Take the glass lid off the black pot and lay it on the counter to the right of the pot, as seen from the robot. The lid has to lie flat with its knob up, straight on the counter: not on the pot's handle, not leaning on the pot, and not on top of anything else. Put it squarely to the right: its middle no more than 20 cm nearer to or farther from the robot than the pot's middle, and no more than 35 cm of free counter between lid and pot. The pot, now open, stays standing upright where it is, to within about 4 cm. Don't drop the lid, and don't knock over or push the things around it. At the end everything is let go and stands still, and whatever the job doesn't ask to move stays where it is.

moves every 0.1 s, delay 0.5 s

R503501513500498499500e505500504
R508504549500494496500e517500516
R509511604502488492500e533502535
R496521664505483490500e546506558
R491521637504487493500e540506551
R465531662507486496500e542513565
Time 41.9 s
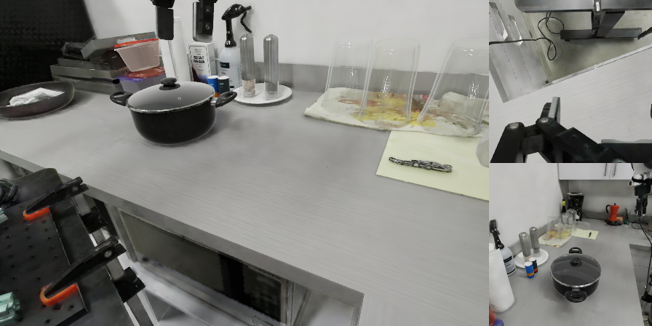C532 R481515338485597481436505577087e393404302

R475524608505492499500e530511546
R447528637509489499500e527518558
R460520597507493500500e518514543
R429526620510490502500e514519553
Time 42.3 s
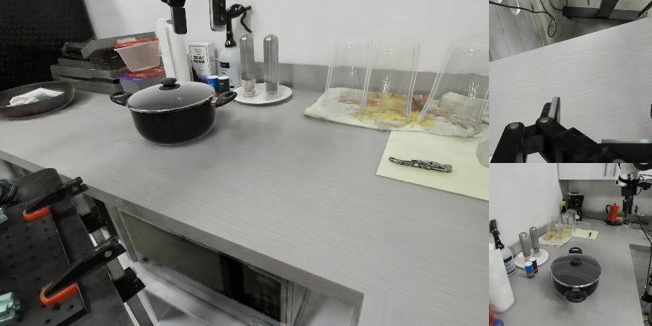C532 R481517373498598482426510566087e399404310

R415528617510490503500e509522554
R434521587508493503500e506518542
R446518564506496504500e504515533
R475510533504500503500e503509518
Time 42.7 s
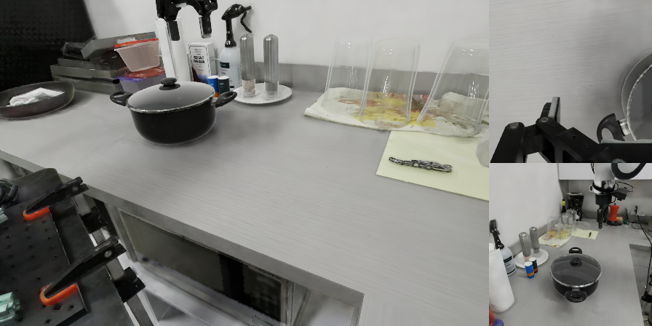C532 R468525410503599489418508557087e407408325

R493503517503501502500
R499500507
R499498504
R499499502
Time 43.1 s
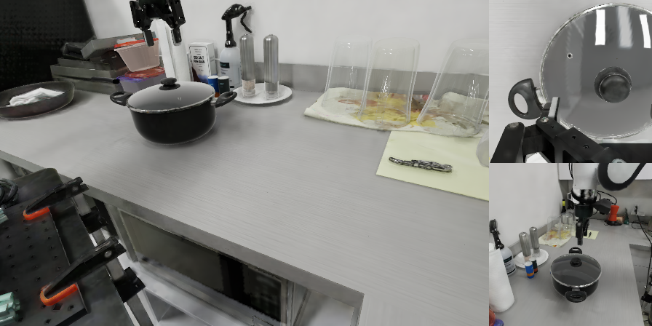C532 R446532438502600497412503548087e409412337

R499499502
hold
hold
hold
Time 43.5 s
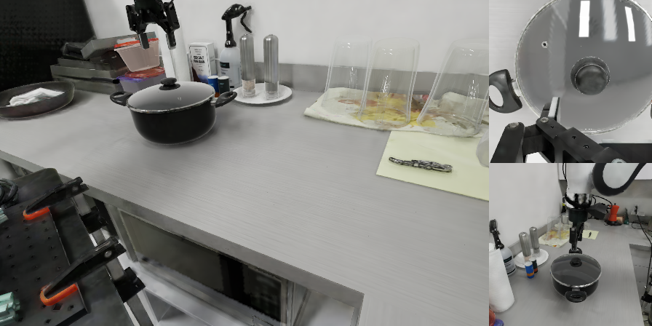C532 R444533442501600499412502547087e410414340

hold
hold
R502508498
R503517498
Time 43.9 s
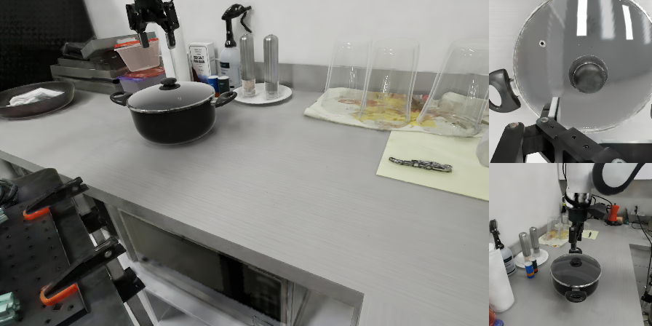C532 R444532442500600500412500548087e410414340

R504528497
R505536496
R503530495
R503528495
R502524495
R502522495
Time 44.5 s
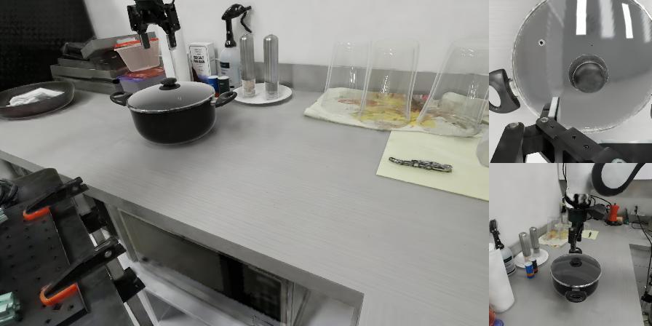C532 R444535443500600500413500549087e411415342

R502519495
R502517494
R502514494
R502513494499498498500
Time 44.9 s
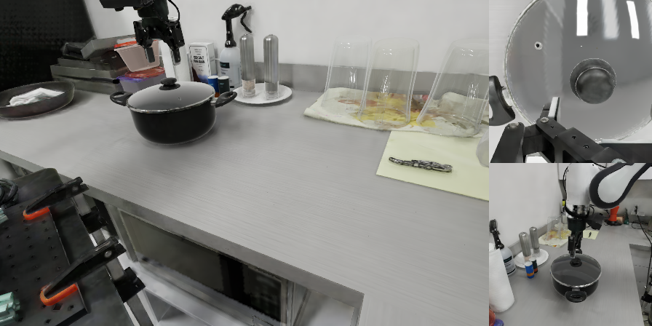C532 R445544443499600501413498550087e413418345

R502512494499498498500
R502509494499498497500
R502509495499498497500
R502510495499498497500
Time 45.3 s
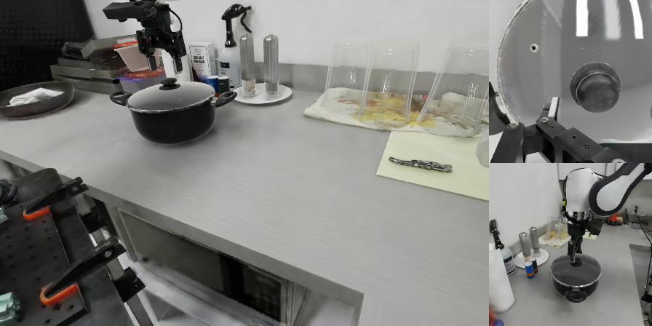C532 R445549443498600501414498550087e414419347

R502509495499498497500
R502507495499498497500
R501504495499499497500
R501502495499499498500
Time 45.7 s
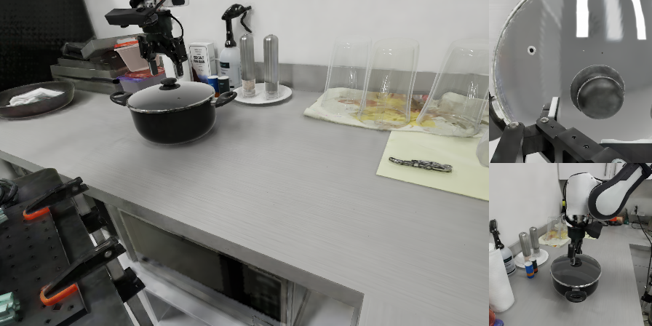C532 R445551443498600501413498550087e415420349

R501501495499499497500
R501501495
R500501496
R499500497
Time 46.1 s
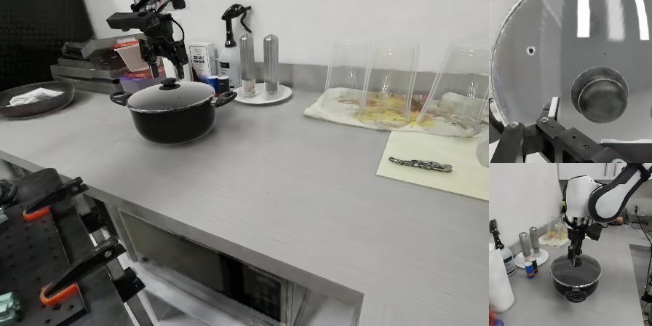C532 R445553443498600501413498550087e416421349

R499499498
R499498499
R499497499
R500497499
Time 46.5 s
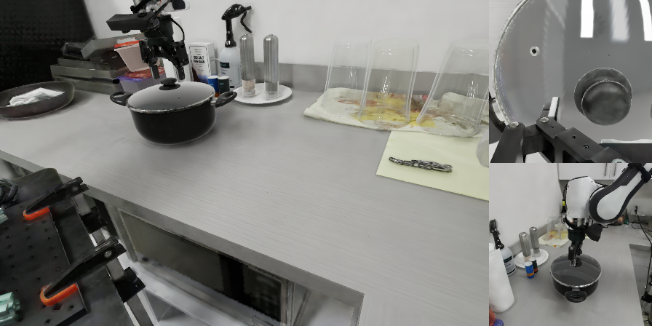C532 R446554442500600500413500549087e416421349

R500498499
R500498499
hold
hold
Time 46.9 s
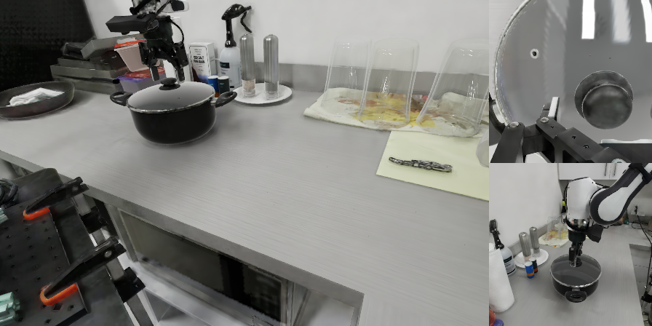C532 R446554442500600500413500549087e415421349

hold
hold
R500501500500500501460
R500501500500500501460
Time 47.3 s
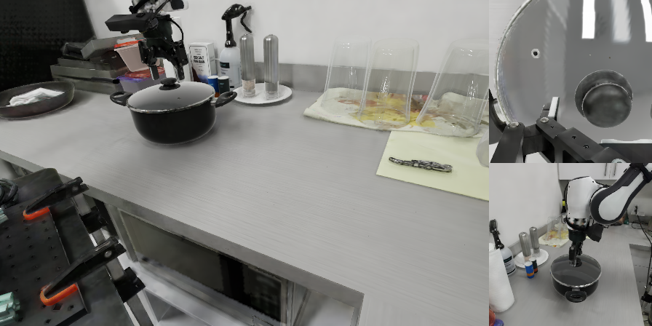C532 R446554442501600500413500549087e415421349

R500501500500500501460
R500501500500500501460
R500500500500500501460
R500500500500500501460
R500501500500500501460
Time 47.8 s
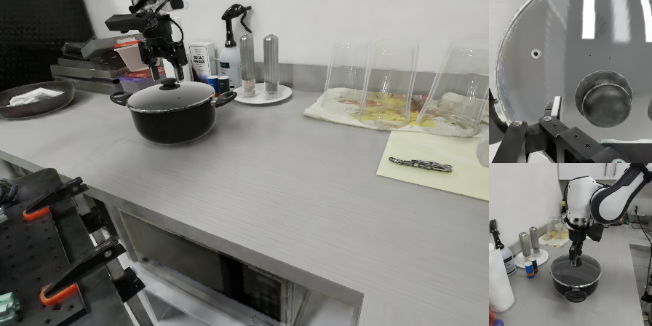C532 R446553441501600500413501549074e415421349

R500501500500500501460
R500501500500500501460
hold
hold
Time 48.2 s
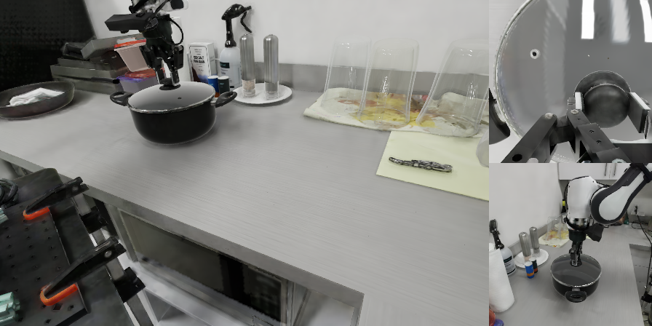C532 R446553441501600500413500549047e415421349

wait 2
R500496500
R500491500
R500482500
R499472500
R505462497
R511453495
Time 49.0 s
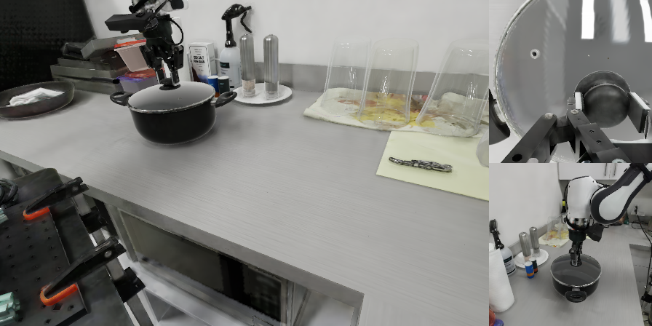C532 R446553441500600500413500549047e415421349

R524457489
R534464485
R532474486
R535482483
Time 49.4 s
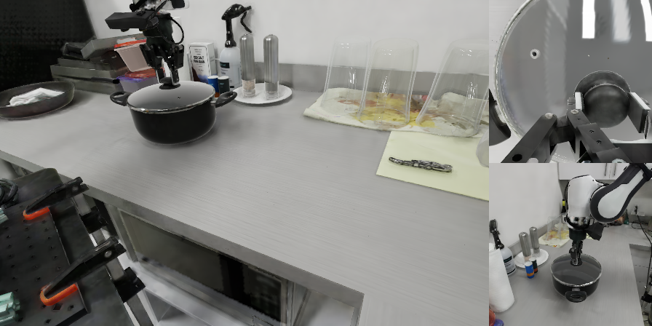C532 R446551441499600500413499550047e415419347

R535486482
R538487480
R528487485
R529486485
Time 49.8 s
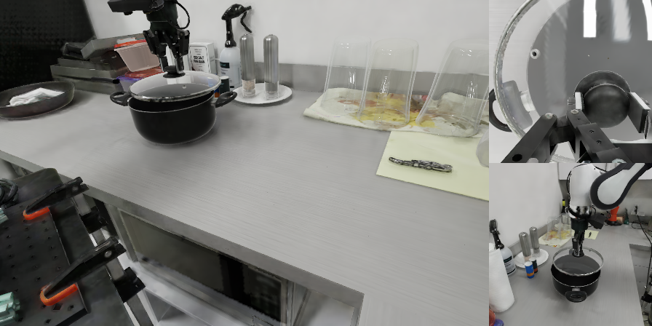C532 R454544436499600500413499550047e415417343

R531486485
R536486482
R529486487
R532485486
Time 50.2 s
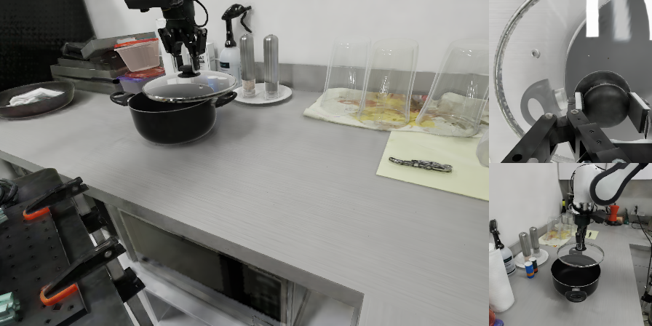C532 R464544431498600499413499550047e417417341

R533485487
R539485486
R532485491
R534485491
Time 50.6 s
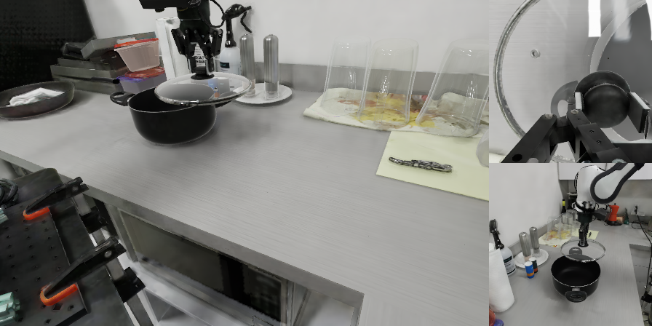C532 R475544424498600499413499550047e420417339

R536486491
R541487489
R534488493
R537490492
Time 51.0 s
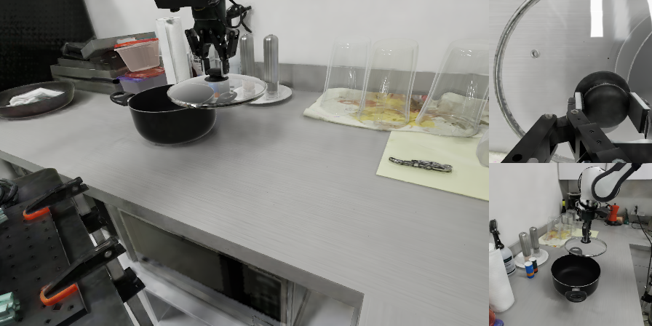C532 R484544417498600500413499550047e422417337

R539491492
R544491490
R536491494
R538495494
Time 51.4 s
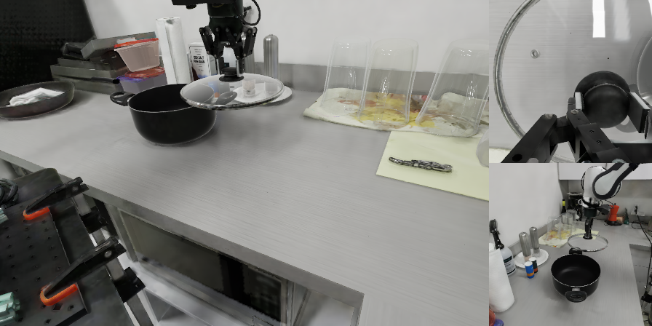C532 R492543412499600500413499550047e424417336

R538500493
R543504491
R535502495
R533510497
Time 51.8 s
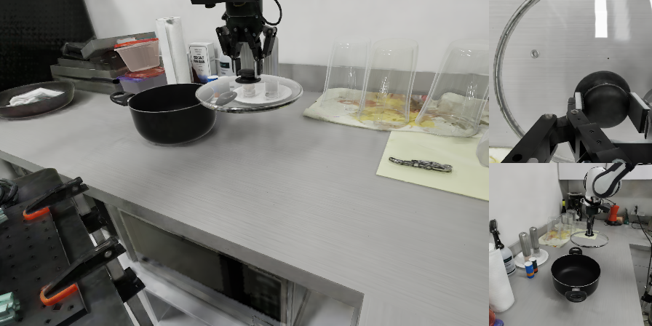C532 R502543406499600500413499550047e428418335

R530518500
R530526500
R526519503
R522525506501499497490
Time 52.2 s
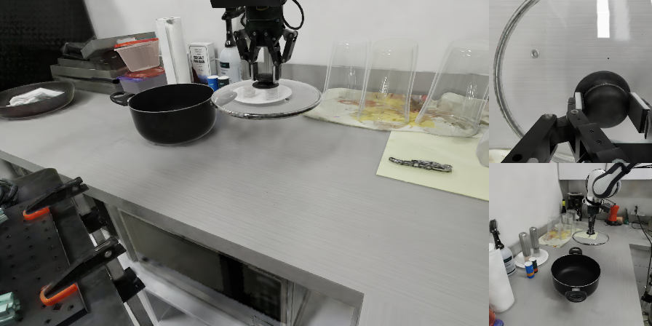C532 R511545401498600500413499550047e432421335

R518528509501499497490
R516534510501499497490
R514526511501499497490
R514525510501499496490
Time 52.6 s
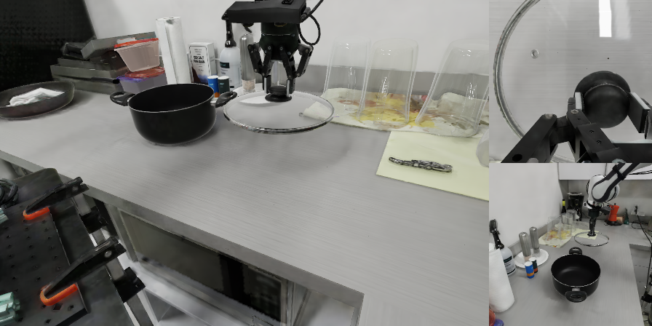C532 R518554396497600499413498550047e438426337

R514521511501499496490
R513518510501499496490
R512511510501499497490
R512509510501499497490
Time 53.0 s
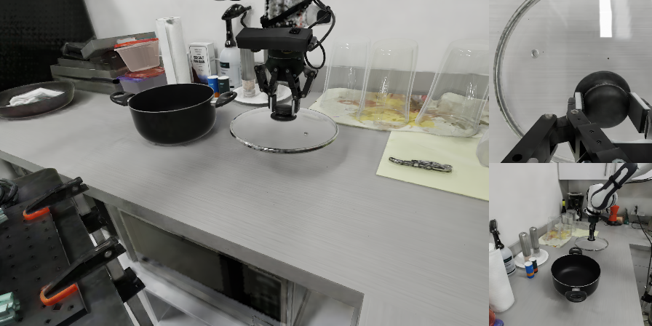C532 R519565396497600499413498550047e442431339

R512506510501499497490
R512505510501498496490
R511503510501498496490
R511503510501499497490
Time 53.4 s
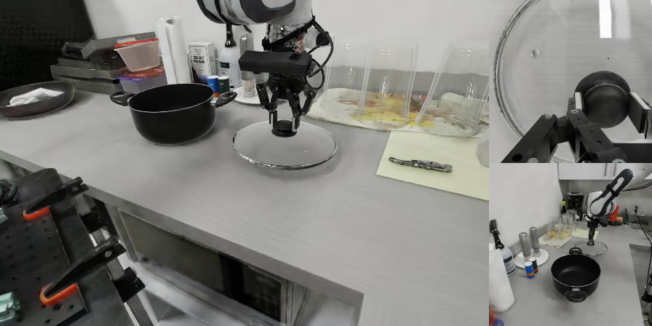C532 R520573396497600499413498550047e446436341

R511502510501499497490
R511501510501499497490
R510502509500499497490
R509504508500499497490
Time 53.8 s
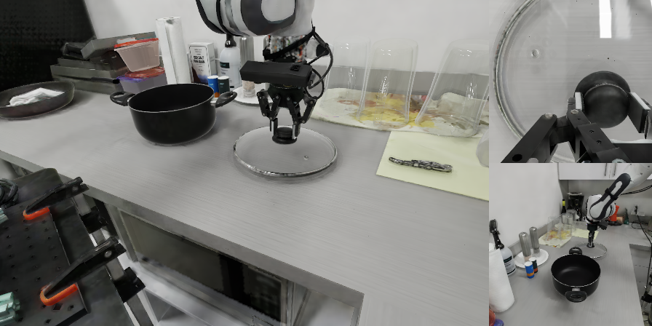C532 R520577396497600499413498550047e447438342

R508503508500499497490
R507503508
R507503507
R507503507
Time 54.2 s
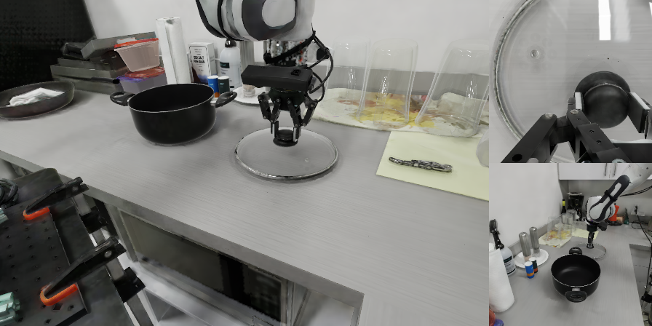C532 R521578396497600500413498550047e448439342

R507503507
R506503507
R504502505
R502501503
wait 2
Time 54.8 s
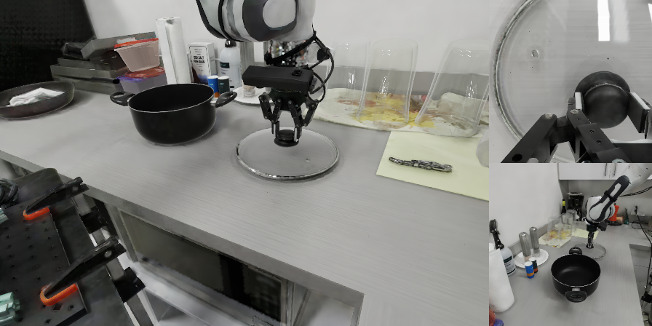C532 R522578397498600500413498550047e448440343

hold
R500501498
R500501498
R500501498
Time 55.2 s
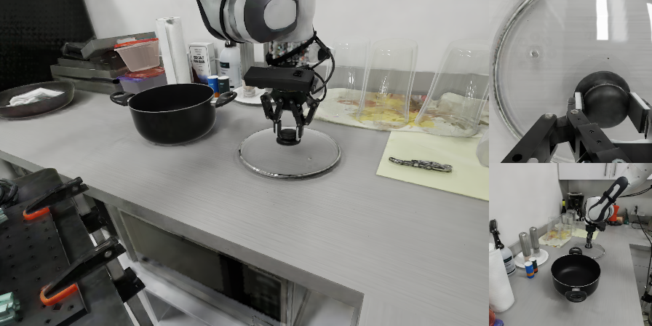C532 R523578399499600501413499549047e448441343

R500501498
R500501498499500500540
R500501498500501500540
R500500498500501500540
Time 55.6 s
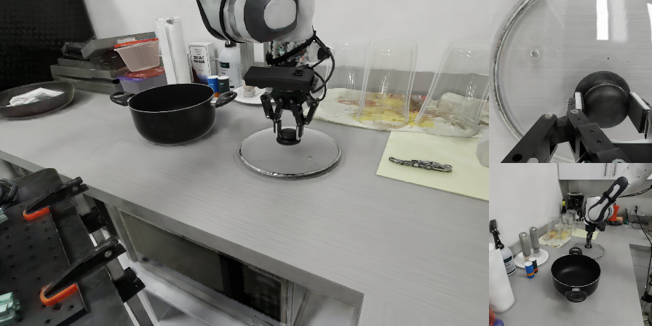C532 R523578399500600500413500549047e448441344

R499498500501500501533
R499490502501500501523
R499483502501500501514
R498466502501500501505
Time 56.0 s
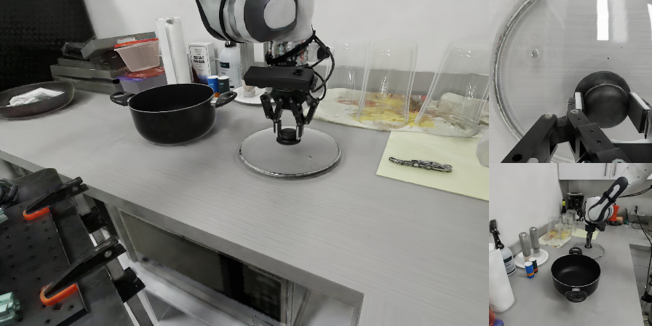C532 R523579398500600499413501548055e448441344

R496451501
R494436499
R491427497
R489433496
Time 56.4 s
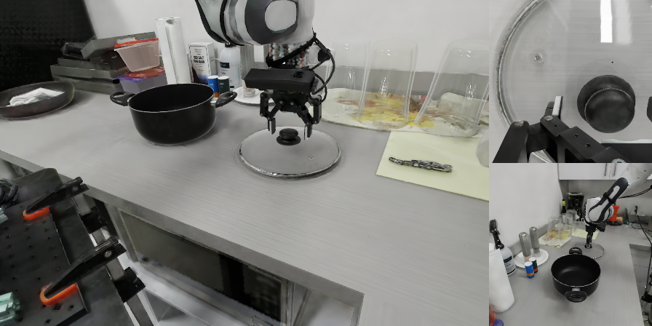C532 R524579398501600499413501549085e448441344

R487442495
R485463495
R484480495500499503500
R484492495500499503500
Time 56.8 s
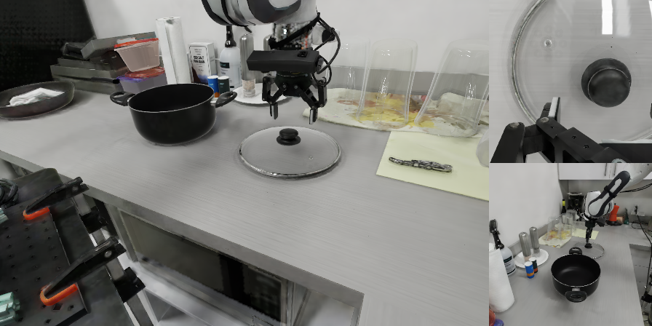C532 R526566399502600500413502549087e445436342

R485497496500499503500
R486496496500499503500
R487495497
R489494498
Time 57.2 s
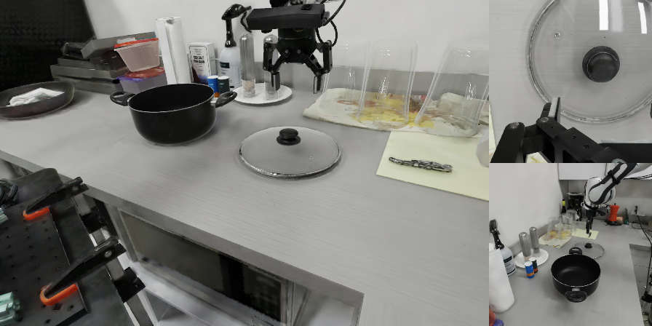C532 R527552399503600500413502549087e441430339

R492494498
R495496498
R498498499
hold
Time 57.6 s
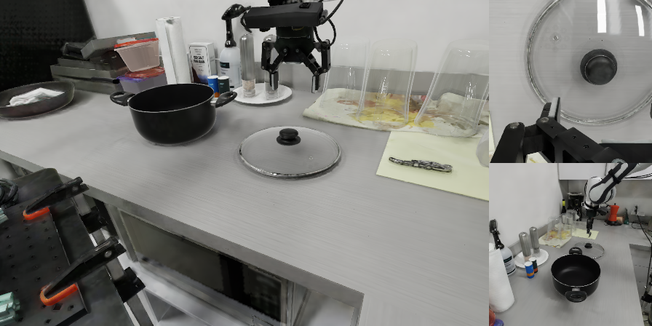C532 R525553399501600499413502549087e440429338

hold
R501502501
R501502501
R501501502
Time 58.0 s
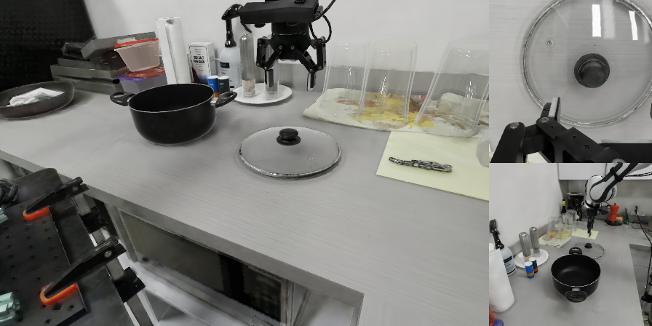C532 R523551398500600499413501549087e439427337

R501501502
R501501502
R502501501
R502501501
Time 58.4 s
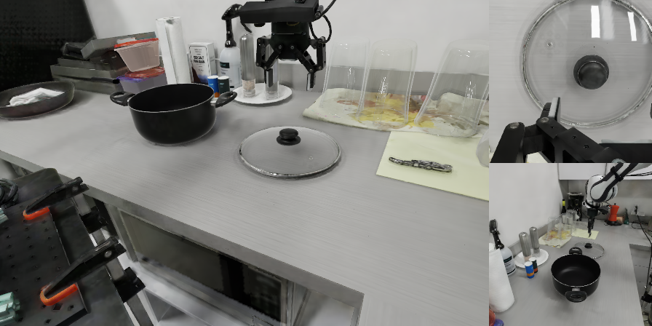C532 R523551398500600500413500549087e439427337

R502501501
R502501501
R502501501
R502501501
R502501501
R502501501
R502501501
R502501501
R502500501
R502500501
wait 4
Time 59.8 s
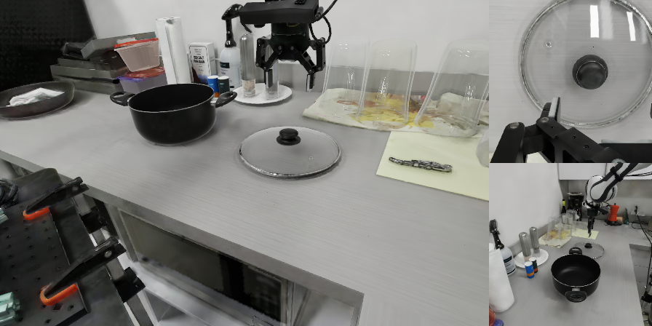C532 R523551398500600500413500549087e439427337

hold
hold
hold
hold
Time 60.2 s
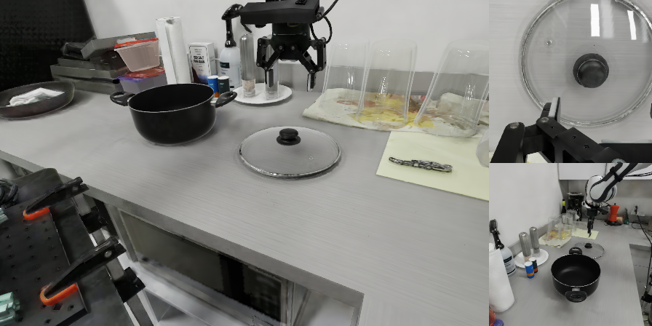C532 R523551398500600500413500549087e439427337

done
